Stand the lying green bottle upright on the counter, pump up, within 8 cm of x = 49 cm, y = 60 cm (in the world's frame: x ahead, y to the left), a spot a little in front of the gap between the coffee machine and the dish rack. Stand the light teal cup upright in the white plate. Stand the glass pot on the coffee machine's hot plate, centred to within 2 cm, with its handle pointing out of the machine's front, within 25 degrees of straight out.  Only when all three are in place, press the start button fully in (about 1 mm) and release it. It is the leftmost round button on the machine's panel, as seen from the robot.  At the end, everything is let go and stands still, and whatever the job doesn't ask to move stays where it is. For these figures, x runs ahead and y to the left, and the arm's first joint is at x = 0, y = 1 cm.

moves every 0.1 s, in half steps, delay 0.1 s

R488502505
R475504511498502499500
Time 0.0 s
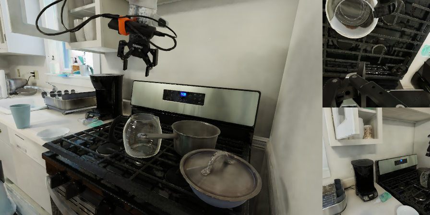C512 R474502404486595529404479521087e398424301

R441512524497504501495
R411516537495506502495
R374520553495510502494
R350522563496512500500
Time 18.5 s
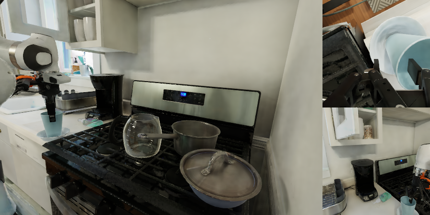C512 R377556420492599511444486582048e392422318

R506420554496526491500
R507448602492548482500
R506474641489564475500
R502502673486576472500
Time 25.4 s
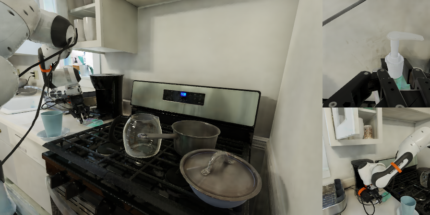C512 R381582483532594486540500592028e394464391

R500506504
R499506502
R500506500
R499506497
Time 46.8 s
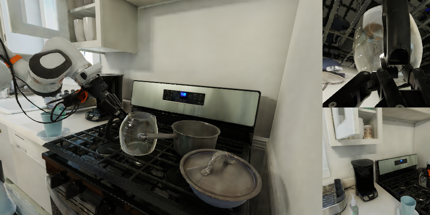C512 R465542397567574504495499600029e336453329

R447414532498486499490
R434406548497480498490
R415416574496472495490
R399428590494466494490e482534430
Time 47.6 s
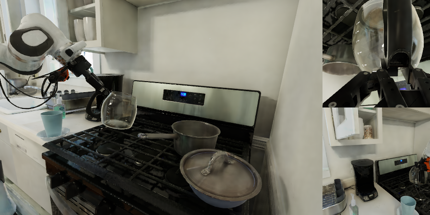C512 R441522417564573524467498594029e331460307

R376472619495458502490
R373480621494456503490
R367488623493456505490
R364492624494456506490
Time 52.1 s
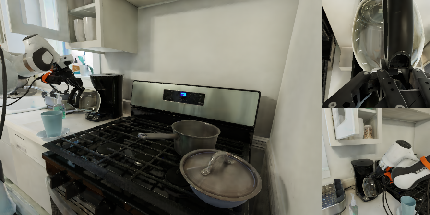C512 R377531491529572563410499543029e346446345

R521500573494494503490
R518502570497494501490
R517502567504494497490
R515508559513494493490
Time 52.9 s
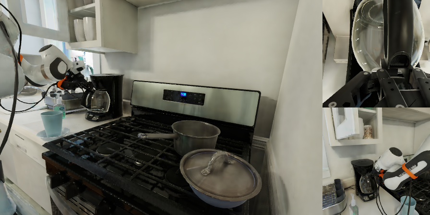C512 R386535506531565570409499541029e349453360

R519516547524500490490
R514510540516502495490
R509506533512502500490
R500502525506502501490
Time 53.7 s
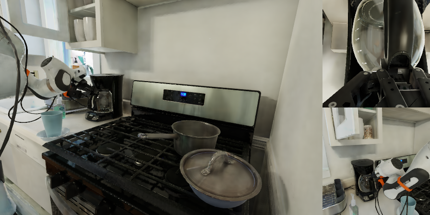C512 R390539512534553577408501540029e346462367

R494502510
R493502508
R495502504
hold
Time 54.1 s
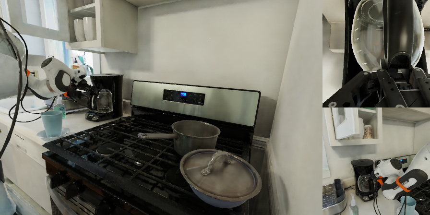C512 R390539513534553578409499541029e346463367

hold
R499502497
R500502496
R500502496
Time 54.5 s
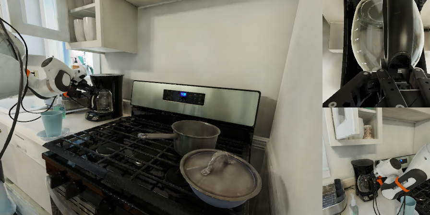C512 R389539514534553578409499541029e346464368

R500502496
R500502496
R500502496
R500502496
R502500497499500502534
R503498499499500502534
R503500499499500502534
R502494501500500500525
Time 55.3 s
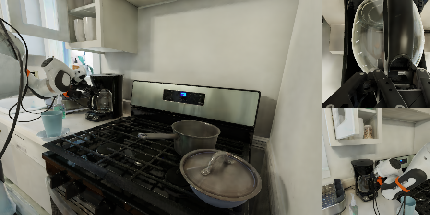C512 R389540513534554577409499541042e346464368

R496482491502500501517
R490470481503498499507
R478448449
R466428417
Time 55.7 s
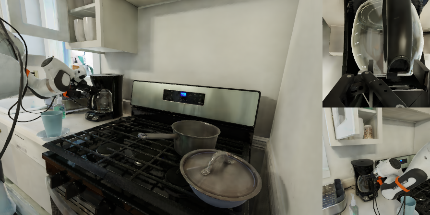C512 R388539513534554577409499541063e346463366

R456432395499502502500
R449444387495504504500
R435490407486512508487
R427530429481518510487
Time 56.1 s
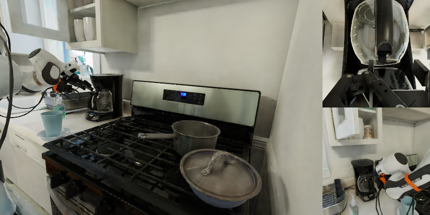C512 R380532502533556576409499541061e340458354

R419572461477526512477
R417596488477534512486
R443616521482534508466
R470628545485532506475
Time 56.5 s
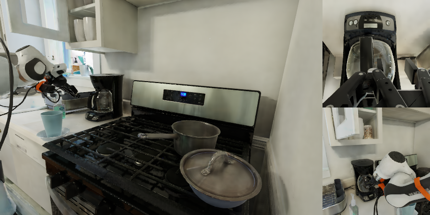C512 R365544493532573560413498549037e334461347

R504626559490528501465
R526616567495524502472
R538588567500518500480
R536566563503512499490
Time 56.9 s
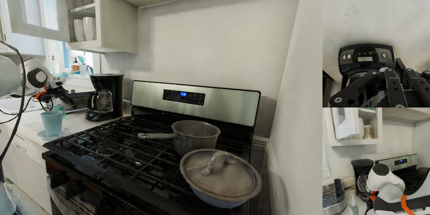C512 R362564496536580548419501558005e332474355

R534548558505508498500
R532540554508506498500e508562543
R528532548508506498500e506556535
R526526544509504496500
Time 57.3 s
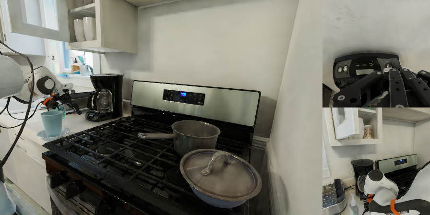C512 R366574502536581546421501561000e334481363

R519512536509502496500
R513502530509502496500
R510492526509500496500
R508486523509500496500
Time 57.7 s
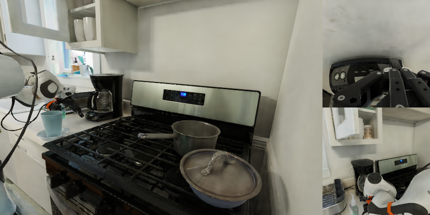C512 R368578504537581545421501562000e334485366

R509484521509500496500
R510486519509502496500
R513486518509502496500
R512488516507502495500
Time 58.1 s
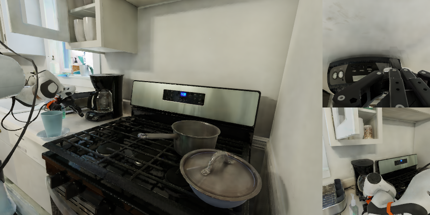C512 R368577505537581546421501562000e334485367

R508492511506502497500
R503496506
hold
hold
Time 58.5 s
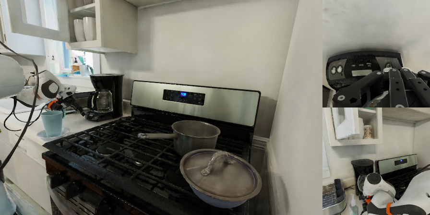C512 R369576507539579548422501562000e334487367

hold
R499498497
R499498497
R497498496
R497498496
R497498496
R500500496
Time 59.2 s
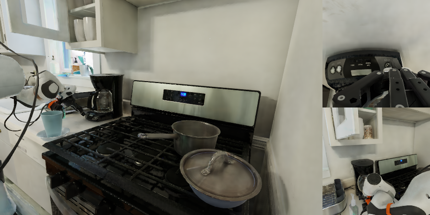C512 R369576508539578549422500562000e334487367

R502500497
R502500497
R502500497
R502500497
R502500497
R502500497
R504502497
R505504498
R506504501
R508506502
R509506505
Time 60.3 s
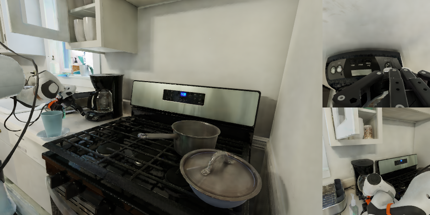C512 R369576507539578548422500562000e334487367

R508508507
R509510509
R507512508
R506514510
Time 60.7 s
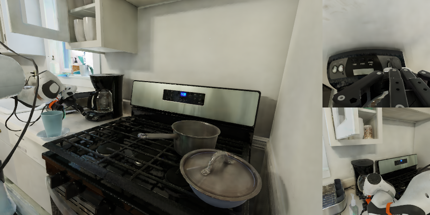C512 R370576508539578548422500563000e334487367

R505514512
R504516514
R503516515
R500516516
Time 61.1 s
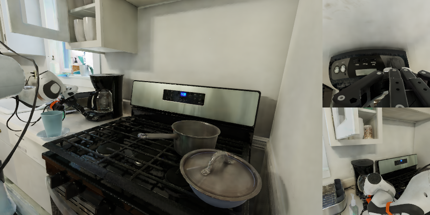C512 R372577508540579548423501563000e335487368

R499514518
R498514520
R498514520
R498514520
R498514520
R498514520
R499514518
R500514516
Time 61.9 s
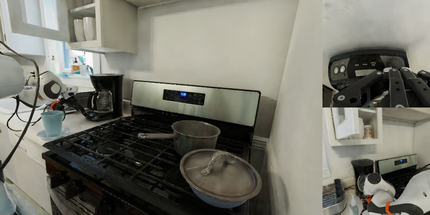C512 R372577508539579548423500563000e335487368

R503514515
R504514514
R507514513
R508514511
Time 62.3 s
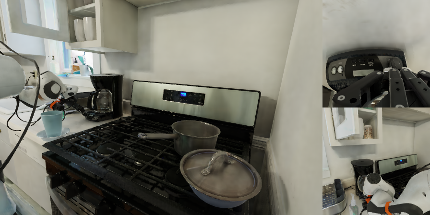C512 R371577509539579548422500563000e335487368

R500502504
R492492498
R477458480500496500514
R462424465498496499505
R456376448498496499523
R457342425496498500516
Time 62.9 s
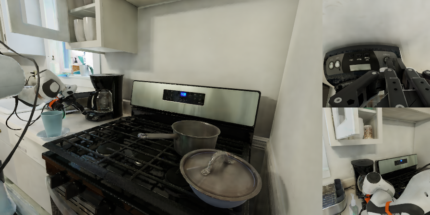C512 R369572509539577550422500562010e334486366

R475332401494500503540
R495336385493502505540
R512368385490502506540e498388389
R519398389488502505540e505404402
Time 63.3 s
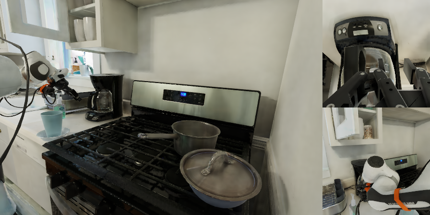C512 R363547502540575552421499562040e331475354

R520436408488500505540
R517462425489500503534
R515488444489500503525
R513502457490500501515
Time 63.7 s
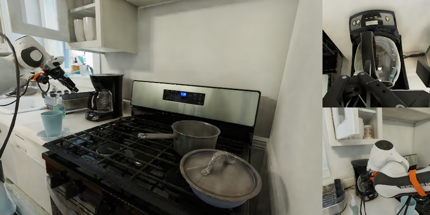C512 R364533494539576552422498562076e331466344

R511510465490498501506
R511510467491498500500
R509510468491498500500
R508508470491498500500
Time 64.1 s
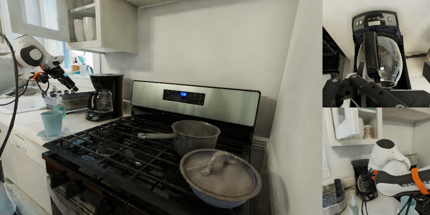C512 R365533492539577551422499562087e331465343

R504506472492498502500
R502502480495500502500
R500500488
R500500496
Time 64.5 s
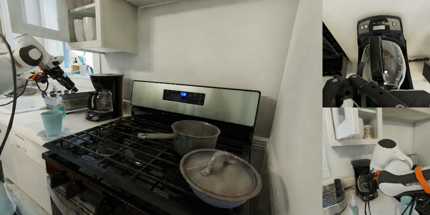C512 R366534489539578549422501562087e331463342

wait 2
R502500505
R500500504
R500500504
R500500504
R500500504
R500500504
R500500504
R500500504
R500500504
R500500504
R500500504
R500500504
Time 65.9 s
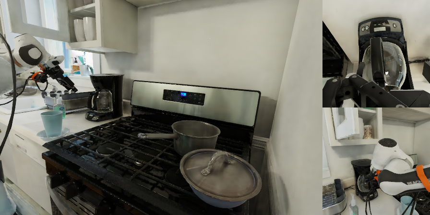C512 R366534488539579548421501562087e332462341

R500500504
hold
hold
hold
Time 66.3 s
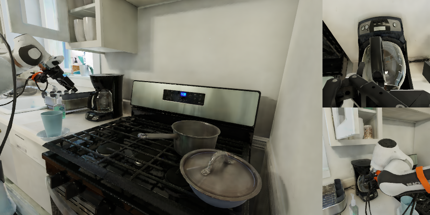C512 R366534489539578548421501562087e331463341

hold
hold
hold
hold
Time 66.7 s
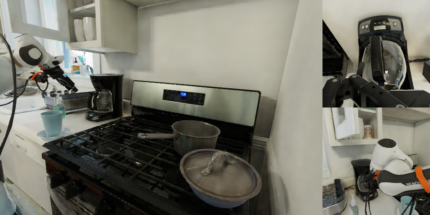C512 R366534489539578548422501562087e331463341

hold
hold
hold
hold
